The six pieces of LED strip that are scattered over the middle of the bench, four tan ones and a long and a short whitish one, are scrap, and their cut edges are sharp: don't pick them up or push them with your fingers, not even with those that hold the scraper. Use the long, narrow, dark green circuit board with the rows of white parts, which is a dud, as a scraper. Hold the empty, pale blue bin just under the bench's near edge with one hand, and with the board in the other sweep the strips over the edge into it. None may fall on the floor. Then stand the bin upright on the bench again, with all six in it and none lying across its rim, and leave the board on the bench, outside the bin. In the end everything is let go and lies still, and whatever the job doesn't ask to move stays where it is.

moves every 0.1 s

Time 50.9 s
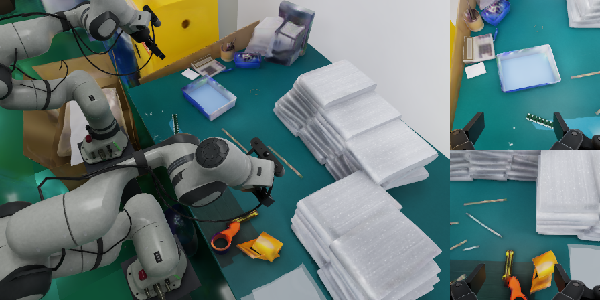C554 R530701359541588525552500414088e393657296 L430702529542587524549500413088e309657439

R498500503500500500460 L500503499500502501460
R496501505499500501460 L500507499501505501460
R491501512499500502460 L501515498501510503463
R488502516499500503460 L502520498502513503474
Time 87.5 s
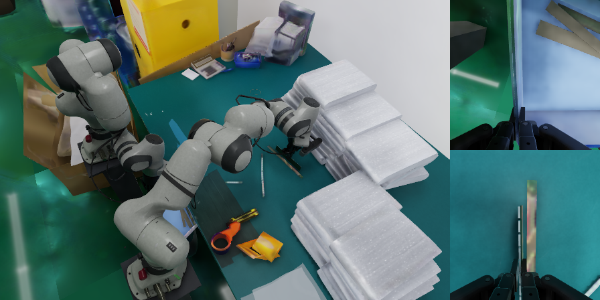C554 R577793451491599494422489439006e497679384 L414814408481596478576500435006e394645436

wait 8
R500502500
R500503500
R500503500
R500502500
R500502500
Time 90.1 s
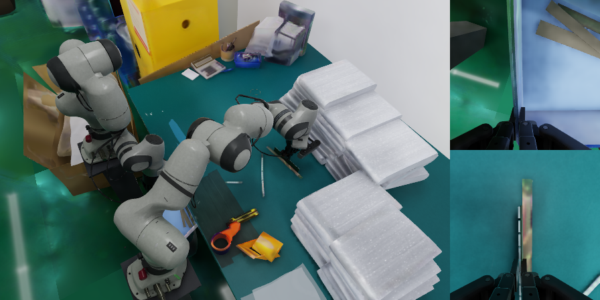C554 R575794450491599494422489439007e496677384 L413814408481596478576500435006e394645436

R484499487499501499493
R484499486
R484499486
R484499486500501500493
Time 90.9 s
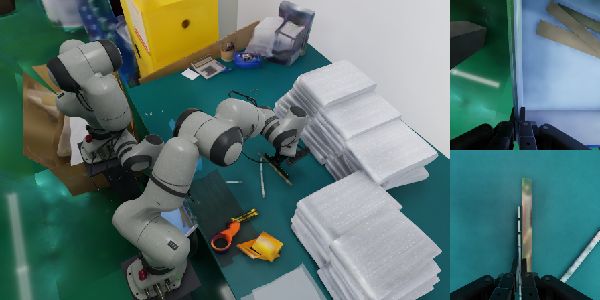C554 R562794440491599494420489441007e488663380 L413814408481596478576500435006e394645436

R483499486
R482499486499504500493
R483499488500506500493
R483499488500507500493
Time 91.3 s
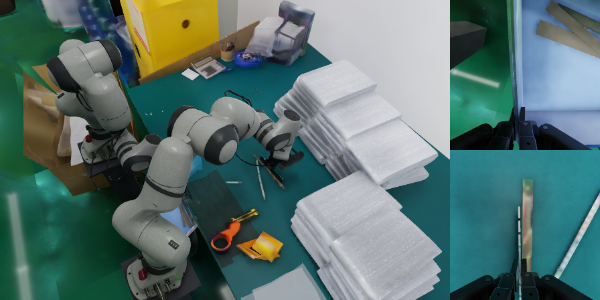C554 R555794435490599494416489446007e485658378 L413814408481596478576500435006e394645436

R482500488500508499493
R482499489499508499493
R482499490500509500493
R482499489500509500493
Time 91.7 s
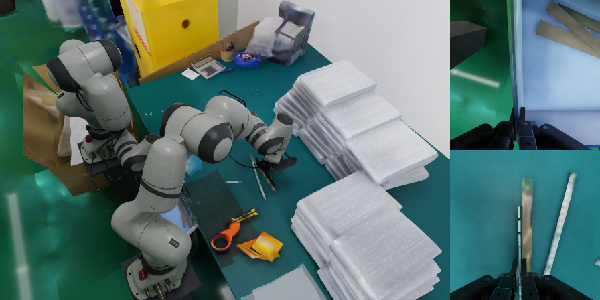C554 R548794431490599495410489457006e481654376 L413814408481596478576500435006e394645436

R482499489500509500493
R481499491500509499493
R480499493500509500493
R481499492500509500493
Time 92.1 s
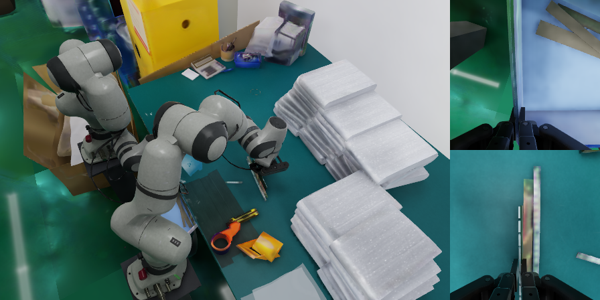C554 R541794428490599497406489467006e478650373 L413814408481596478576500435006e394645436

R481499493500509500493
R481499494500508499493
R480499494500508499493
R480499495500507500493
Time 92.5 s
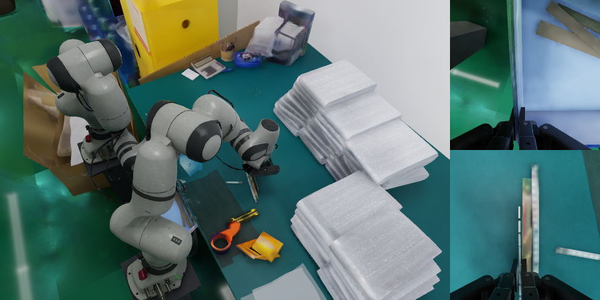C554 R533794426490599498403489480006e473647371 L413814408481596478576500435006e394645436

R480499495500506500493
R480499495500505500493
R480499495500504500493
R480499495
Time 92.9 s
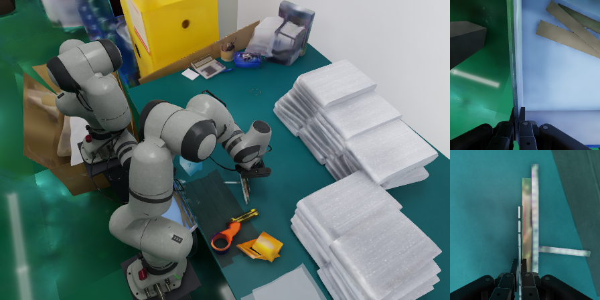C554 R526794425489599499402489486006e471644369 L413814408481596478576500435006e394645436

R480499496500502500493
R479500497
R479500497500500499493
R480500496
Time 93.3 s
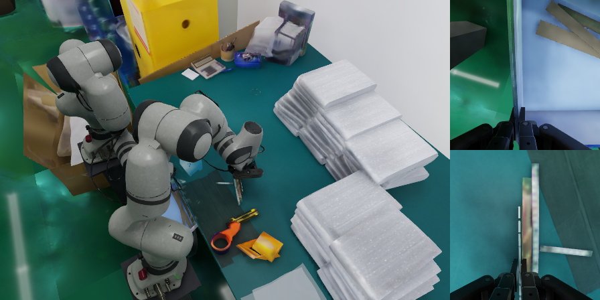C554 R518794424489599499401489487006e467642368 L413814408481596478576500435006e394645436

R480499496
R480499496
R480499496500499500493
R480499495
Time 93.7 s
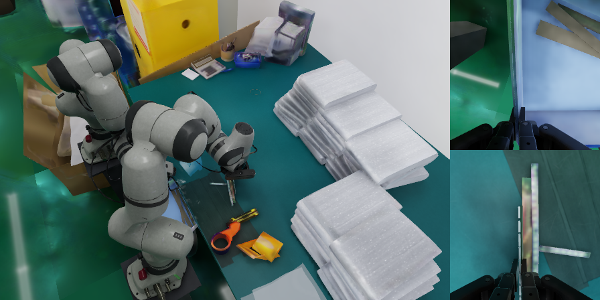C554 R510794423489599499402489486006e465640366 L413814408481596478576500435006e394645436

R480499495
R480499496
R480500496499499500493
R480500496
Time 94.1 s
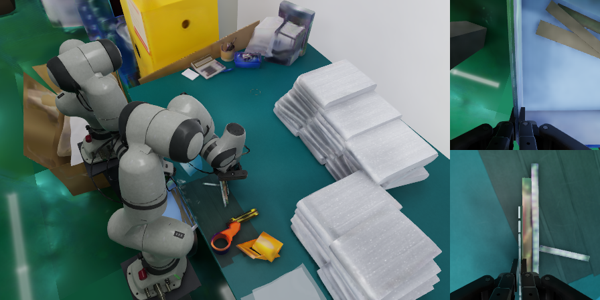C554 R501794422489599498402489485006e462638363 L413814408481596478576500435006e394645436

R480499496500498500493
R480499495500497500493
R480499494500496500493
R481500495500496499493
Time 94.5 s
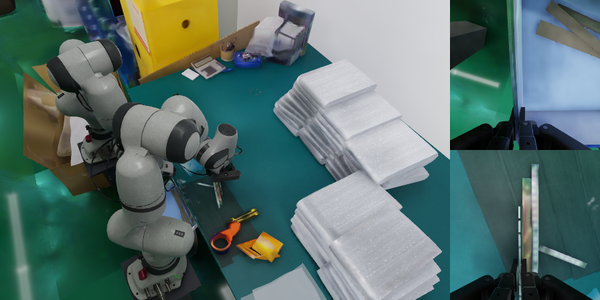C554 R493794420489599498403489480006e459637361 L413814408481596478576500435006e394645436

R480499495500495499493
R480500494500495500493
R481499494500495500493
R481499493500494500493
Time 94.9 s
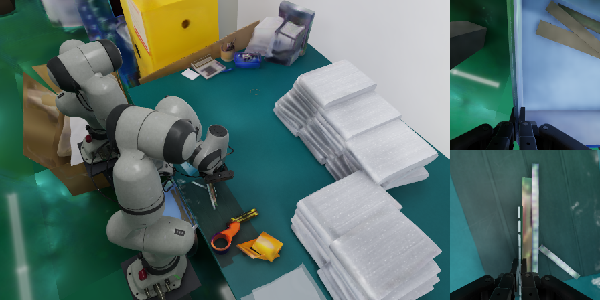C554 R485794418490599497405489472006e457635359 L413814408481596478576500435006e394645436

R480499492500493500493
R481499492500494500493
R482500492500494500493
R481500491500493500493
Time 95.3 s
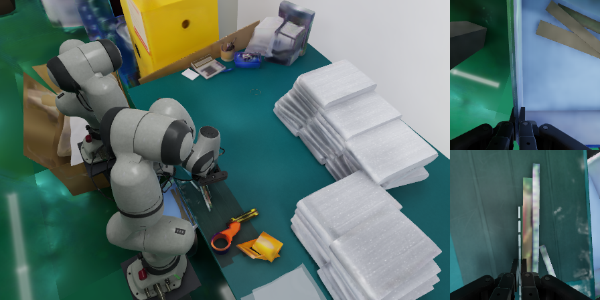C554 R477794416490599496408489463006e455634357 L413814408481596478576500435006e394645436

R481500491500494500493
R490499494500497500493
R491499495500497500493
R490500494500496500493
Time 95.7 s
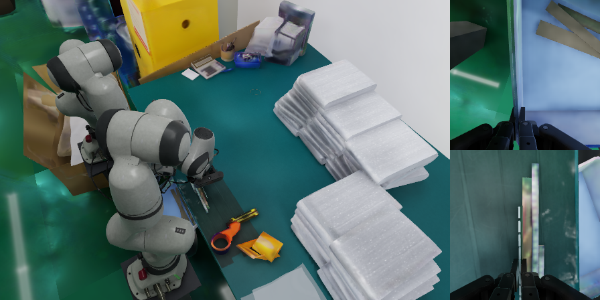C554 R473794414490599495410489457006e454633355 L413814408481596478576500435006e394645436

R487500492500496500493
R493499495
R495499497500498500493
R495500496
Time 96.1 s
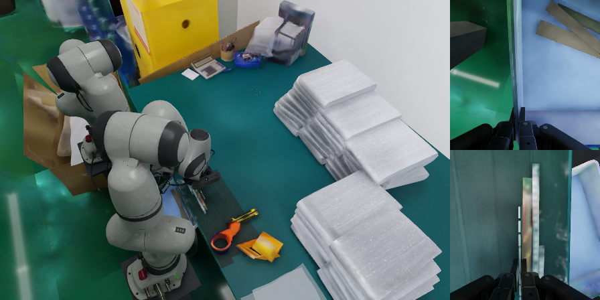C554 R470794412490599495412489454006e453633353 L413814408481596478576500435006e394645436

R492500495500497500493
R493499495
R494499496500498500493
R495500496
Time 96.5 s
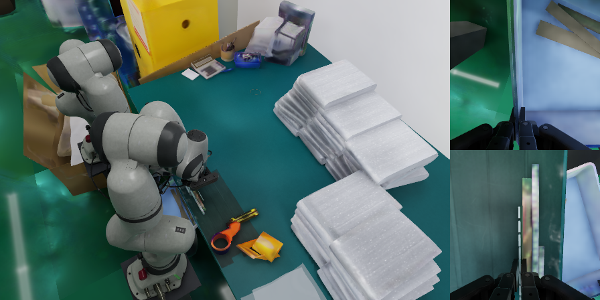C554 R467794411490599495413489451006e453633353 L413814408481596478576500435006e394645436

R496500497
R498499498
hold
hold
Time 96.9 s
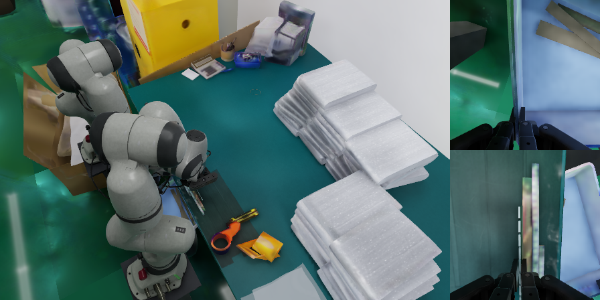C554 R467794411490599495414489451006e452632352 L413814408481596478576500435006e394645436

R499500498
R499500498
hold
hold
hold
